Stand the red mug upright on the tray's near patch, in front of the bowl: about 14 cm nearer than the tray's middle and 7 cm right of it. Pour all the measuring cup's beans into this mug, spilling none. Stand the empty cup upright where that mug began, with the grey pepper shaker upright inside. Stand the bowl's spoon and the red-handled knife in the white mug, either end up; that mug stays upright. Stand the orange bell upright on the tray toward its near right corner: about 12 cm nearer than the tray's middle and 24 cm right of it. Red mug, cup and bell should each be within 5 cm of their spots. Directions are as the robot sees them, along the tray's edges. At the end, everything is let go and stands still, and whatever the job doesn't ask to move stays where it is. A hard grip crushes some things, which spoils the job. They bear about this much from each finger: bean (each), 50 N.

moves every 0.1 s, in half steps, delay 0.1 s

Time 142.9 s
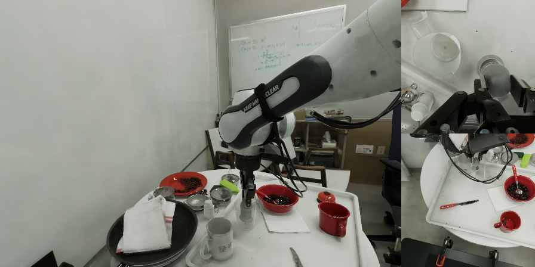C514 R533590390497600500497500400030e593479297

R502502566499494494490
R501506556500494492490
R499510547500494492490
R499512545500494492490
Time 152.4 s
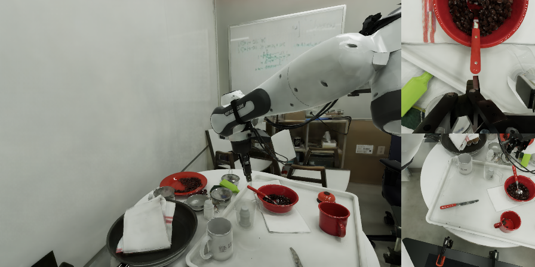C514 R544593431517599498496499400046e585496330

R513508530502504482500
R514508528502504482500e496546532
R511510521502504482500e496544526
R510510519502502484500
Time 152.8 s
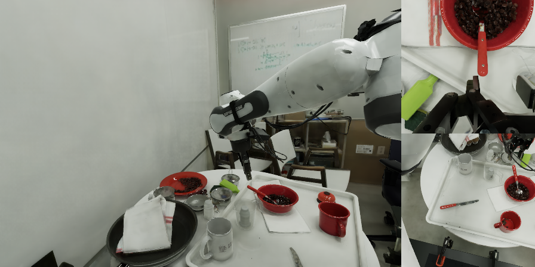C514 R545592434520598498495499400046e585498333

R505512514501502486500
R505512512501504488500
R506510510501504488500
R508510510501504488500
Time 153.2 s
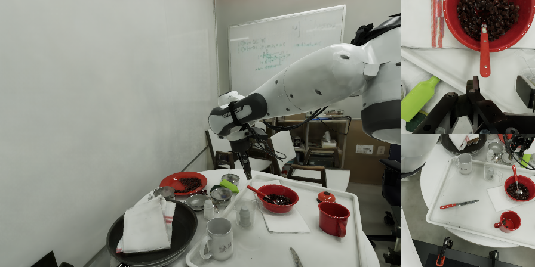C514 R545593435522598498495499400046e585500334

R505508512502502490500
R502506509504500493500
R497500505
R496496499
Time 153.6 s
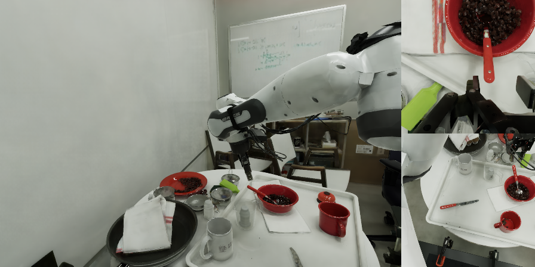C514 R546595436525597498494500400046e585502336

R497494497
R499494498
R502496499
R503498497
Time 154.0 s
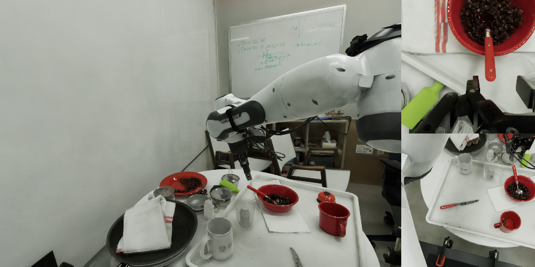C514 R545594436526596499494501400046e585503336

R501498496
R501498494
R501498494
R501498494
R509524498498502501500
R513544499498504501500
R514560501498506501500
R507554504
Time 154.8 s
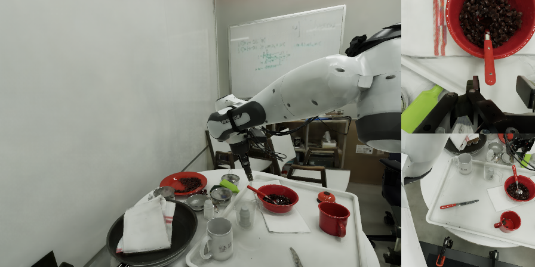C514 R548597435527596497493499400046e585504336

R502554509
R498550510503502505500
R496548509502502507500
R494546509502502507500e495532497
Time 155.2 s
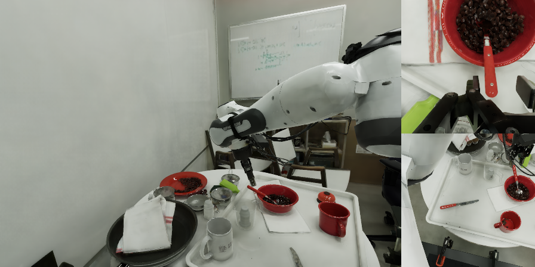C514 R550602435529596497492499400046e585506336

R492542508502502507500e495532497
R493538511504500507500
R495534513505498505500
R495532513505498505500
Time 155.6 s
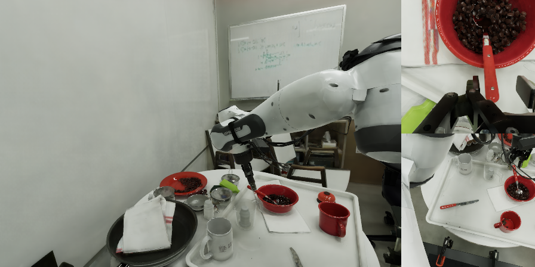C514 R550606435528596496490498400046e584508336

R495528511505498505500
R493524511503498505500
R493520511503498505500
R491516510502498507500
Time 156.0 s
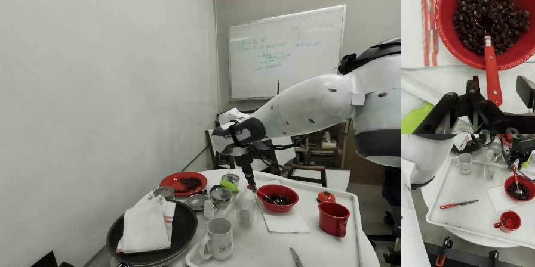C514 R551608435528596496490499400046e584509336

R489514510502498507500
R489514510502498507500
R491514510503498505500
R495512511503496505500
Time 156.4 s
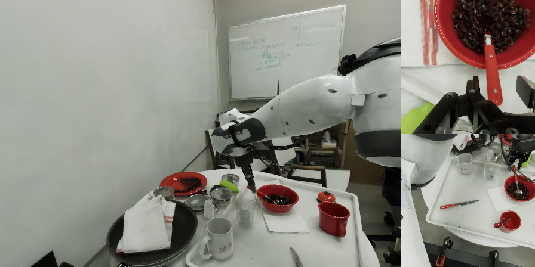C514 R550609435527596496490499400046e584510336

R498508510
R501504506
hold
hold
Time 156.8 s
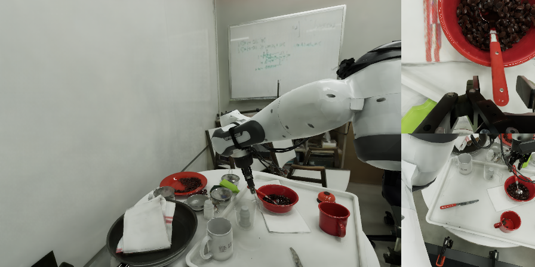C514 R550610437525597497492500400046e584511336

hold
R499498498
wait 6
R500500498500502500460
R500500498500502500460
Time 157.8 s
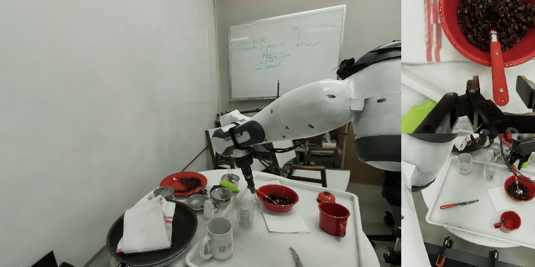C514 R550610437526597498492500400045e584511336

R499500498500502500460
R499498498500502500466
R498498500500502500475
R498498500500502500483
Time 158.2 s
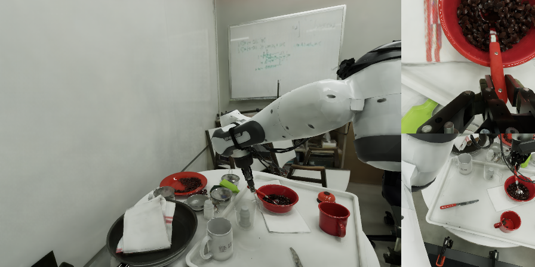C514 R550610436526597498492500400017e584511336

R498498500500502500483
R498498500500502500483
hold
hold
hold
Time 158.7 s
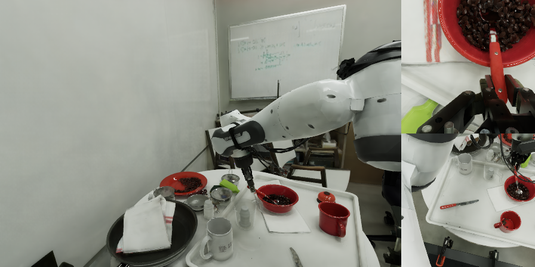C514 R550610437526597498491500400017e584511336

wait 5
R494452499
R490404500
R478364490499502504490
R468340480501502506490
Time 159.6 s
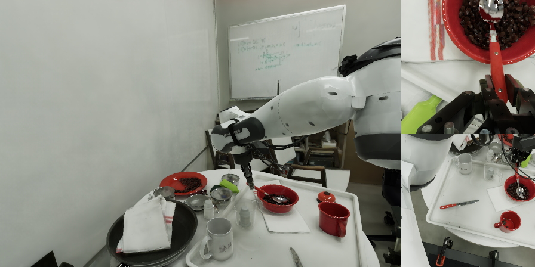C514 R548604437525597499491501400017e584509335

R450352453503508515490
R435374429504514524490
R436414414504516526490
R439448411505518528490
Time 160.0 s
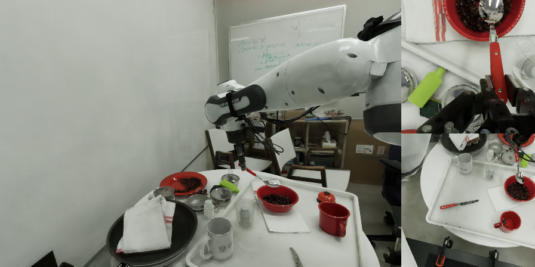C514 R537579431515599501486503401017e585497328

R444470418507518529490
R465488442505514522490
R466490446505514522490
R459486447506514524490
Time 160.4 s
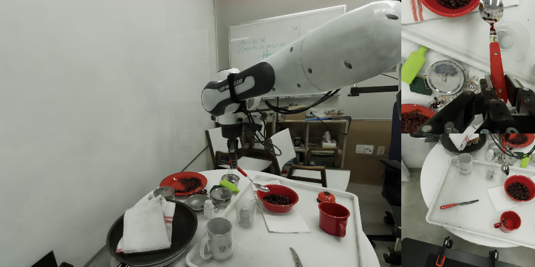C514 R528575421504600503479504402017e586491317

R450480443507516529490
R461482449506514524490
R460482445506514524490e515478432
R457482442508514527490
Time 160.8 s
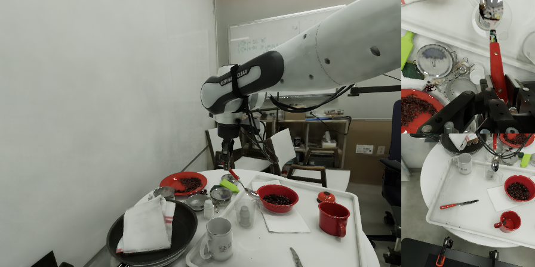C514 R520572413492599507472504404017e587488309

R451480441509516529490
R463484450507512522490
R463484448507514522490
R459480447506514524490
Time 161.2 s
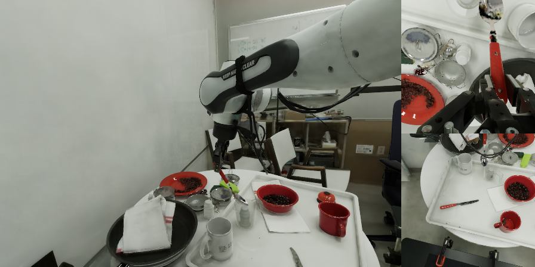C514 R510569404479597512465503407017e589486299

R454478445508516527490
R464482454507512522490
R469484457508512518490
R476488465506510516490
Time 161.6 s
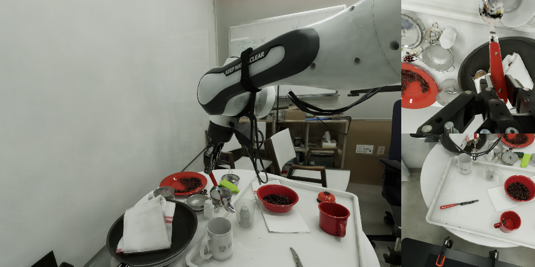C514 R502566397469594516459502409017e591485292

R480488472506510516490
R485490478505508514490
R490492481503506511490
R493494486504506509490
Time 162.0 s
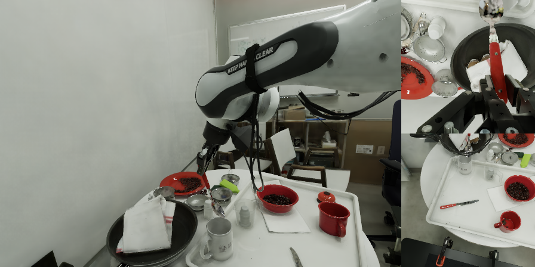C514 R497564391463591520454500411017e593485287

R495496488504504507490
R496496491504504507490
R496496491504504507490
R496498491505504505490
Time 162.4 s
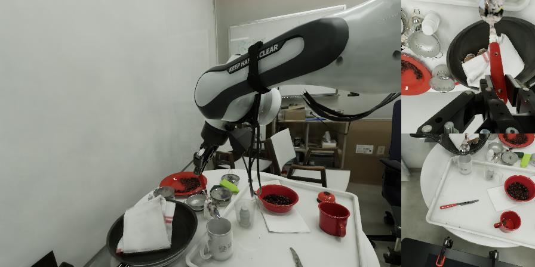C514 R495562389460589521452499412017e594485285

R499500494503504505490
R503502497
R506504501
R509504504
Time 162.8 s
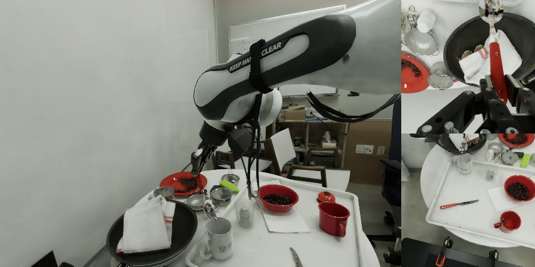C514 R493562388458588522451498413017e594485284

R509504504
R508504502
R504504499
R502504499
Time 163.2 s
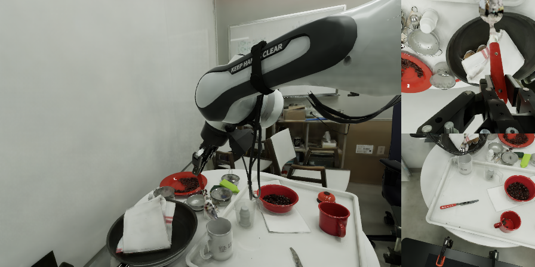C514 R495562388458588523450499413017e594485284

R500502498
hold
hold
hold
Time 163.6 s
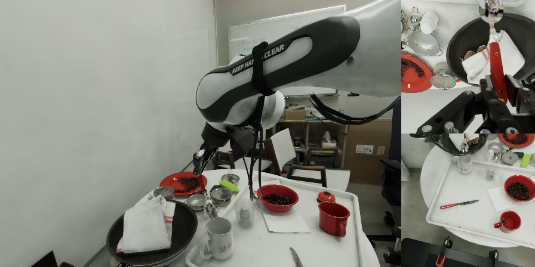C514 R495562388458588523450500413017e595485283

R502530499
R505560495
R507568496
R511580498
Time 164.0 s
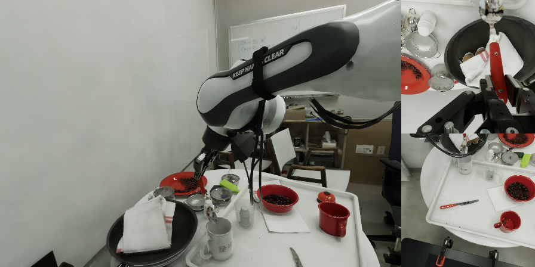C514 R495566387457588523451499413017e594486283

R509578504
R508574508
R505554514
R503546513
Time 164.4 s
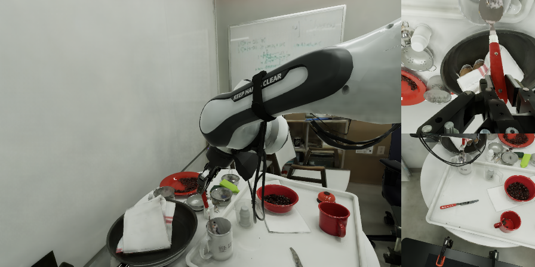C514 R497577385457588521451498413017e593488283

R501540513
R501538513
R501536513
R501532513
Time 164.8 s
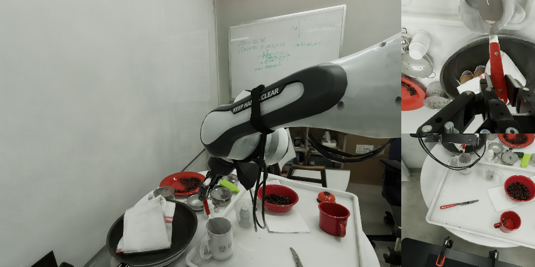C514 R498583385457588522451498413017e592490283

R501530515
R501528515
R501528515
R499526514
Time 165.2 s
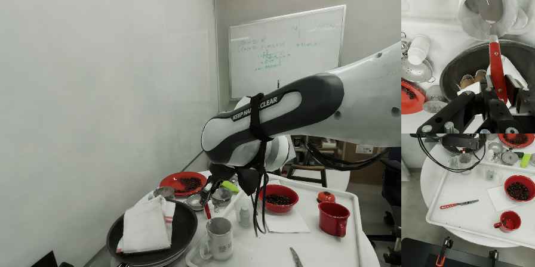C514 R498586385457588522451498413017e592492283

R499520514
R497516514
R497510514
R497508514
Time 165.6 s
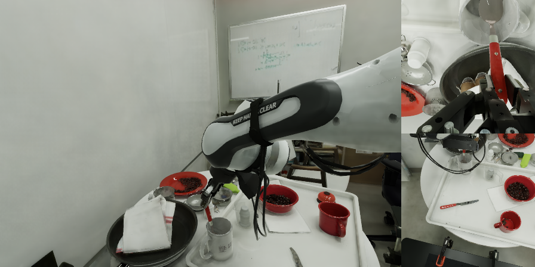C514 R499588384458588522451498413017e591493283

R495508513
R495508513
R495508513
R493506511
R494504507
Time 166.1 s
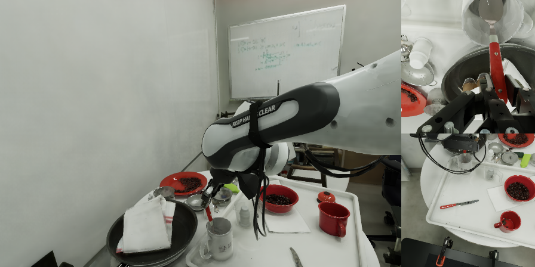C514 R499588386458588523451499413017e591493283

R493502502
R496500499
hold
hold
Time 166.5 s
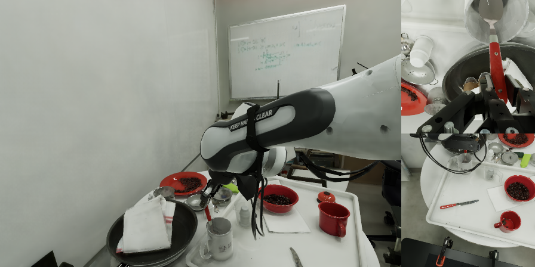C514 R498589386458588523451500413017e590495284

hold
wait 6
R502498499500500500525
R502498499500500500525
R502498499500500500525
